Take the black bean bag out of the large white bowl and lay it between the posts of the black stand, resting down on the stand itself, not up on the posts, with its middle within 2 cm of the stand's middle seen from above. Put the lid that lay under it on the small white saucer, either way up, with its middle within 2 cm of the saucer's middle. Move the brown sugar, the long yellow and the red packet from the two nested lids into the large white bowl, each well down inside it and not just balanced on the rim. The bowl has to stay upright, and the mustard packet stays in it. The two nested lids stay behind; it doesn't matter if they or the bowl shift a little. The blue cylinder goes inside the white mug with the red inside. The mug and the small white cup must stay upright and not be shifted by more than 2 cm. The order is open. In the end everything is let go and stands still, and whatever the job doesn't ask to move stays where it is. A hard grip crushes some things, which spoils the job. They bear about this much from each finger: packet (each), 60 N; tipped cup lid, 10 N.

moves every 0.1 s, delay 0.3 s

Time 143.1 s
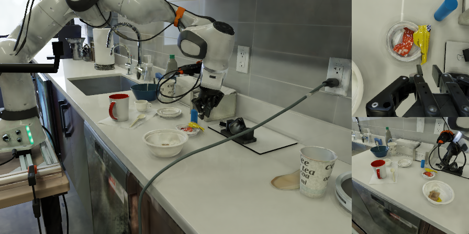C519 R527597519489593536582488555025e424498530

R500504500499501504500
R499499502500501504500
R497499502500501504500
R496501502500502504500
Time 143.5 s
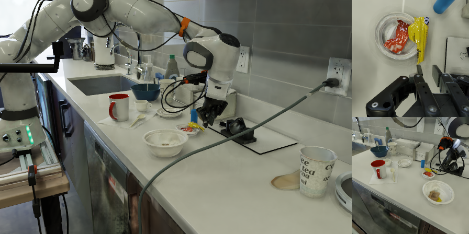C519 R529604519488593536582489556025e428505529

R497503501499501503500
R498503500
R498502499
R499501498
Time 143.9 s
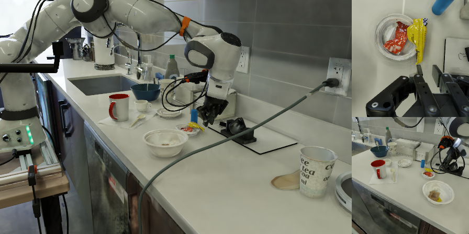C519 R529603519486592537583490555025e428505528

R499499498
R499499498
R499499498
R499499498
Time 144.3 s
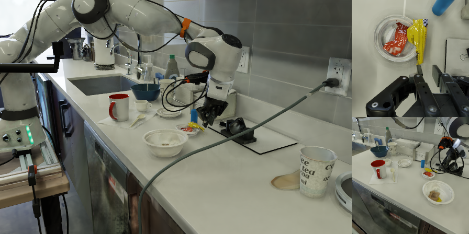C519 R529604520485592536583491555025e428506528

hold
hold
hold
hold
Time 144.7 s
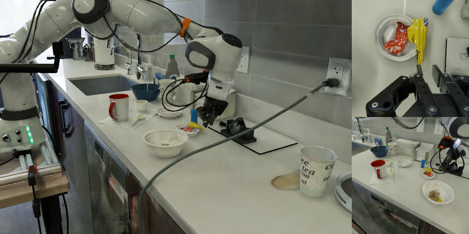C519 R529603519485592536583492555025e428506528

R494508504
R490516508
R490520507
R493522505
R497521501
R500519500
R501514499
